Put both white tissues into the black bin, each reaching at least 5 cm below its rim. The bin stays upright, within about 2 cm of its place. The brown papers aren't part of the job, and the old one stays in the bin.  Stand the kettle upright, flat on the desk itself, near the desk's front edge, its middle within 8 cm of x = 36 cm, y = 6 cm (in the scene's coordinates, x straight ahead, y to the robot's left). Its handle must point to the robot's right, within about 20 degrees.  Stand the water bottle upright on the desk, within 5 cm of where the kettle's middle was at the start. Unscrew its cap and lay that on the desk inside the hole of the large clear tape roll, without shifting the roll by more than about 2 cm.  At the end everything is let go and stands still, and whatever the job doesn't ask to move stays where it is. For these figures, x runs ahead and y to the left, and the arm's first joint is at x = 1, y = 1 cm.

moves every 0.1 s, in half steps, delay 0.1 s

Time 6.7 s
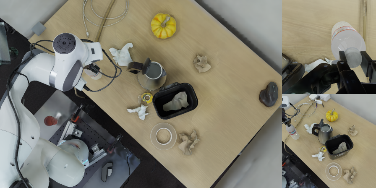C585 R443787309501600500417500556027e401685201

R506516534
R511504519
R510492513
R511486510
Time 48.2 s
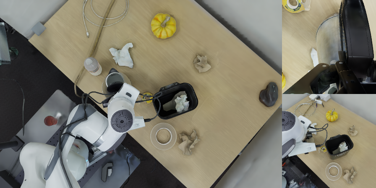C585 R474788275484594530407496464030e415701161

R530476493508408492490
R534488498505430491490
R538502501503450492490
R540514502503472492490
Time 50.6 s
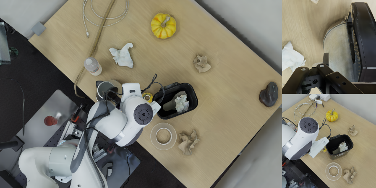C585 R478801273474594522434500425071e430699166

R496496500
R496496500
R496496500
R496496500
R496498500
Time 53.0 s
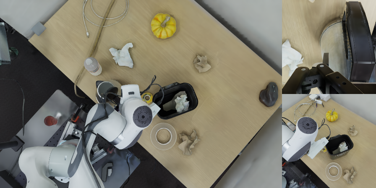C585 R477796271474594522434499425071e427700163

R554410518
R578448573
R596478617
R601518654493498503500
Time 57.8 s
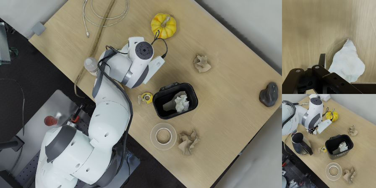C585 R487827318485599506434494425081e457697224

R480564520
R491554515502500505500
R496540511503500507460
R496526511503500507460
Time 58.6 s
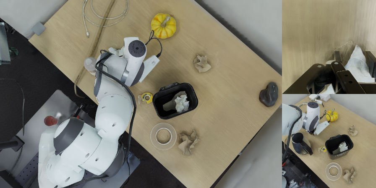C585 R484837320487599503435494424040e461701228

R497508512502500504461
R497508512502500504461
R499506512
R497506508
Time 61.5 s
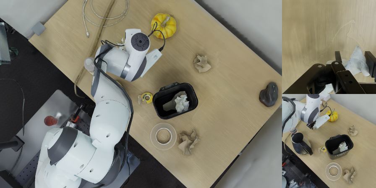C585 R485820325484598507433495426040e458698223

R490486474493494499490
R491488475496494500490
R491488475496494500490
R491488475496494500490
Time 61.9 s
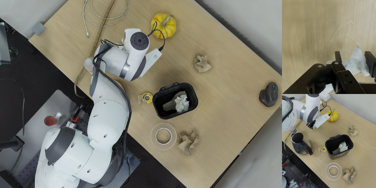C585 R485819324484599506433494426040e457697223

R496490476495496498490
R497492479496496495490
R500496485498498495490
R498500490
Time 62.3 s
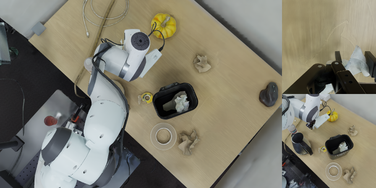C585 R484817322483599505435493424039e454695222

R500502496
hold
R502502505
R501502508
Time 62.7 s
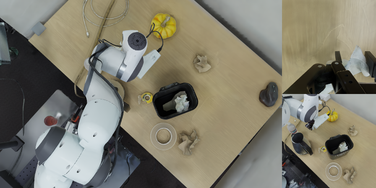C585 R483817320486599503435493424039e451694223

R501502508
R499502507
R498502505
R498504505
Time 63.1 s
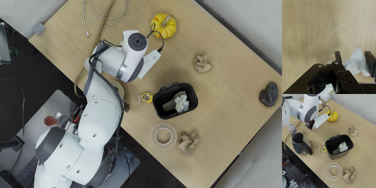C585 R484817321486599504435494424039e451694223

R498504505
R498504505
R498504505
R498502505
R497502503
hold
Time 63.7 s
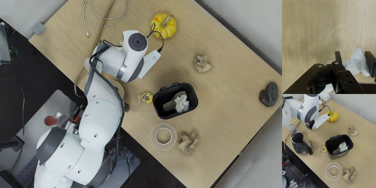C585 R484818321485599504435493424039e452694223

hold
hold
R503498501
R503498501
R503498501
R503498501
R503498501
R503498501
R503498501
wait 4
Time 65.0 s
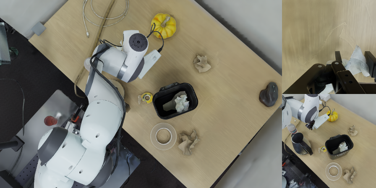C585 R484818321485599505435494424039e453694222

hold
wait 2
R504484494494502496490
R509470490492504492490
R522428475483508481490
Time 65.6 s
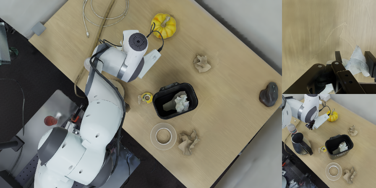C585 R484817322485599504435494424039e452694222

R531390458474512470490
R545354438464518459490
R547340429459520452490
R535384436464518459490
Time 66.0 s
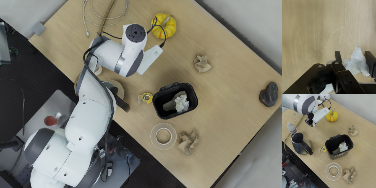C585 R488802320492600498433493426039e441690224

R541390425460516454490
R549386417455516452490
R564376402454520455490
R576364396454522455490
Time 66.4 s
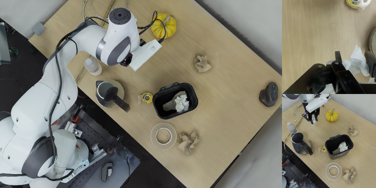C585 R494784311512597478426494433039e414687234

R592376382453522453490
R601392372451524454490
R603418362450526457490
R603438358451528458490
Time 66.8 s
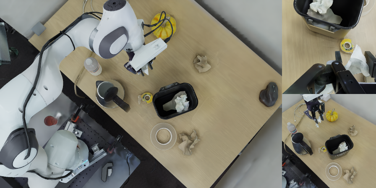C585 R507766295530584455420496440039e404690241

R603460358452528462490
R601474359453526464490
R589486371458524469490
R578494384461522471490
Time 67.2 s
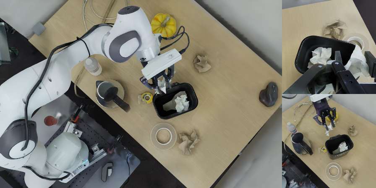C585 R526759273536565433413497451039e405694249

R556500414468516477490
R538504437474512481490
R519504463483508486490
R507504477488506488490
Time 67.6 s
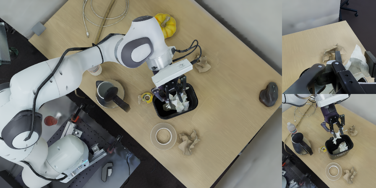C585 R533759263536555425410497456039e408696254

R502504484491504491490
R501506487494504492490
R502506486494504492490
R502506484494504492490
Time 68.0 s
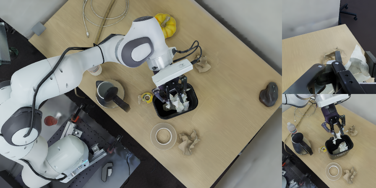C585 R534758263536553423410498457039e407698256

R502506486495502494490
R501506488496502495490
R500502491
R500498496
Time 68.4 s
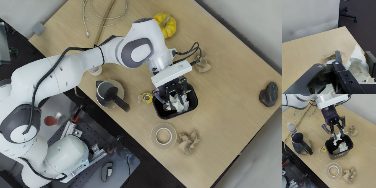C585 R534759261536550421409499458039e406699258

hold
hold
hold
hold
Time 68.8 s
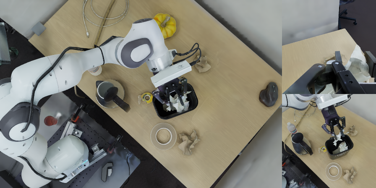C585 R534759261537549421409500458039e406700259

R497502503
R495504504
R495504504
R495504504
R497504503
R497504503
R496504502
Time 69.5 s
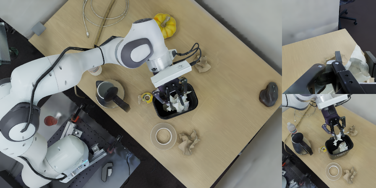C585 R534759261537549421409500458039e405700258

R498504501
R498504501
hold
hold
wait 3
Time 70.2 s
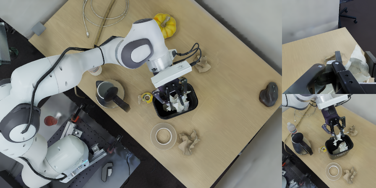C585 R534759261536550422409500458039e406699258

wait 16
R500514500
R500528500
R500560500
R504586498
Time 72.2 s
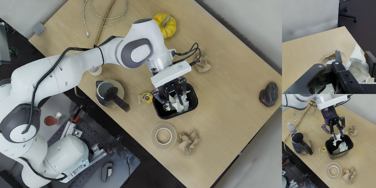C585 R533761261536551422409499458039e406699258

R508604499
R511610495
R513606494499502494490
R514600492499502492490
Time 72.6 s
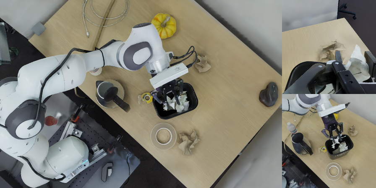C585 R532775262535552422410497457039e408701260

R514588492499502492490
R514578492499502492490
R514562492499502492490
R514552492499502492490
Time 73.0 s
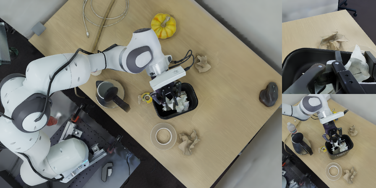C585 R532788262535552422410497457039e411704264

R514534492499502492524
R511524491499502492524
R511516491499502494524
R511514491499502494519
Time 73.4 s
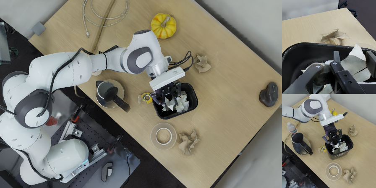C585 R533791262536551422410497457049e411706266

R512512492501502493506
R511512491501502493500
R509512491
R506508493
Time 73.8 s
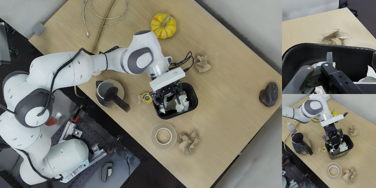C585 R534792261536551422409499458062e411706267

R503504497
hold
hold
hold
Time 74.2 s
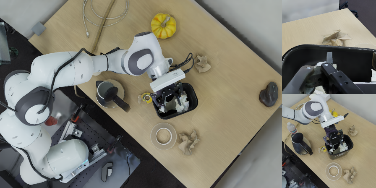C585 R534793261537550421409500458062e411707268

hold
hold
hold
hold
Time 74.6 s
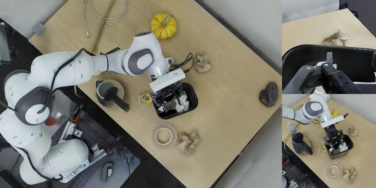C585 R534793261537549421409500458062e411707268

hold
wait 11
R494486511
R489470520
R467436550504504505500
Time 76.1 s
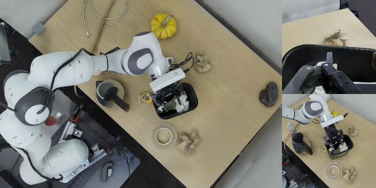C585 R534792262537550422409501458062e411707267

R447406574508510508500
R412408598525526513500
R386420614541540519500
R370442617556552519500
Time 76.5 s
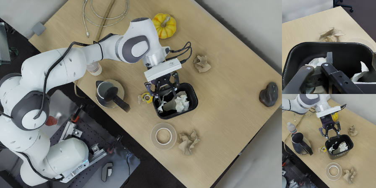C585 R525781272529556423406502466062e409704264

R363456616566562516500
R356470614571568508500
R349476613571570503500
R357478596563562498500
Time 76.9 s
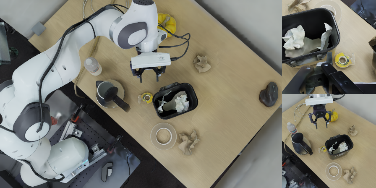C585 R503774293502584445400503502062e412696253

R374492571548548500500
R383516556538540503500
R397528550536534502500
R377536557540542496500e368508480
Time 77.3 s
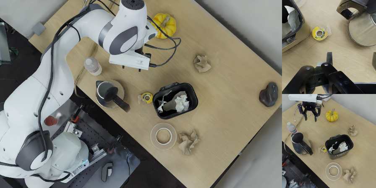C585 R486771303491594468403499526062e411689238

R357528563540550482500
R348522552534554468500
R345520536525556454500
R362522515517548451500
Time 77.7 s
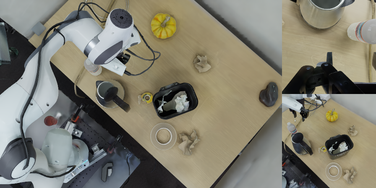C585 R463778313479597489412486546062e399689233

R384526499513542455500
R428520490510532463500
R462512488509524472500
R495500494508516479500
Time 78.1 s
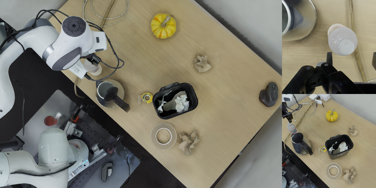C585 R442783315493600496421497562062e370698228

R511494500507510486500
R515490504507506490500
R514488507506504493500
R511488506506504493500
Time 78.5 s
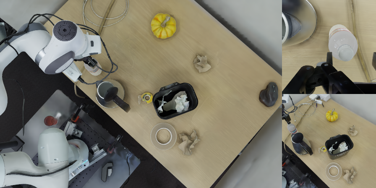C585 R441784314497600498424499565062e364702226

R511488506506504493500
R509490505504502494500
R505492502501502493500
R502496499501500493500
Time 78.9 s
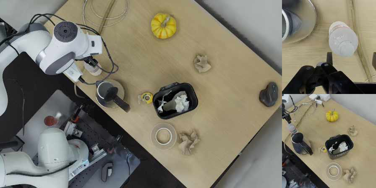C585 R442783315498600500425498566062e364702225

hold
hold
hold
R499504498
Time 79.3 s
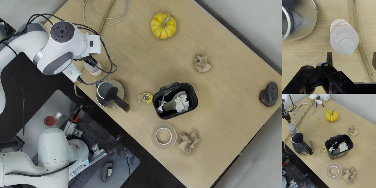C585 R442782315501600500425501566062e362704225

hold
hold
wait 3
R499514503
R500526500
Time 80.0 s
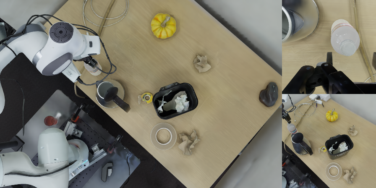C585 R442783314501600500425501566062e361705225

R499542498
R501554497
R501550497
R502542499
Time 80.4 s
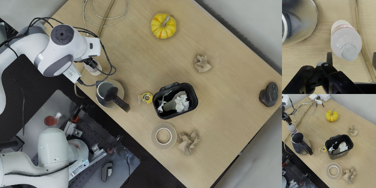C585 R442788314502600500425501567062e361705225

R503524501
R503510503501498506500
R502504505501498506500
R502502505501496506500
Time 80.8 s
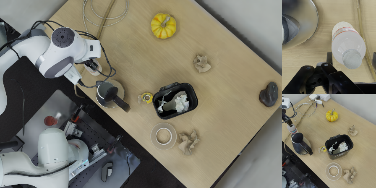C585 R442792313503600500426502567062e360706226

R502502505501496506500
R502502505501496506500
R502500505501498506500
R502500505
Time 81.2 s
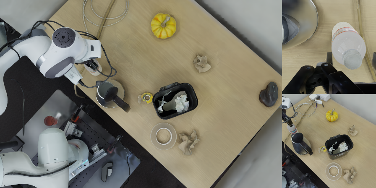C585 R442793313502600500425501566062e361705226

R501498506
R499496507
R498494505
R499494503
